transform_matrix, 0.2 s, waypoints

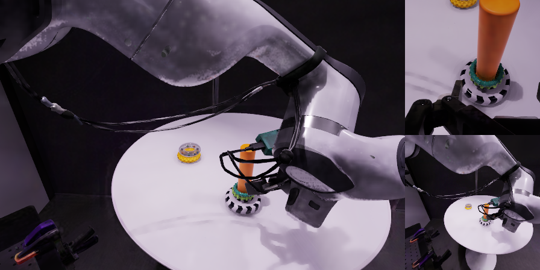R 625 -238 127, 26 72 -65, 94 -34 0, 84. Camera 186 -479 525, 61 63 -48, 72 -70 0
matrix: 0.221 0.941 0.256 0.625 0.611 -0.338 0.716 -0.238 0.760 -0.002 -0.650 0.127; gripper: 0.084

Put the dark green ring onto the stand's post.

done
